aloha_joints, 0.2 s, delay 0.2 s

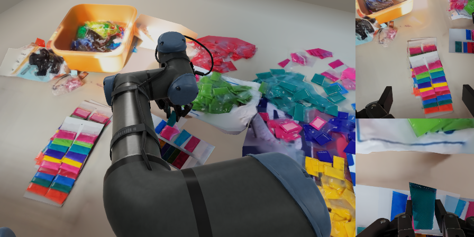R joints -52 -139 -62 -69 90 36, 696 78 57, 0 0 -100, 4 -100 0, 31. L joints -45 -53 -110 -83 71 41, 373 373 437, 50 3 -87, 0 -100 -4, 88. Camera 196 -186 770, 55 27 -79, 44 -90 0
[-0.784, -0.917, -1.928, -1.457, 1.232, 0.718, 1.00, -0.899, -2.420, -1.077, -1.210, 1.574, 0.623, 0.35]

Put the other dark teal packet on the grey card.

[-0.784, -0.917, -1.928, -1.457, 1.232, 0.718, 1.00, -0.811, -2.492, -0.968, -1.252, 1.572, 0.852, 0.00]
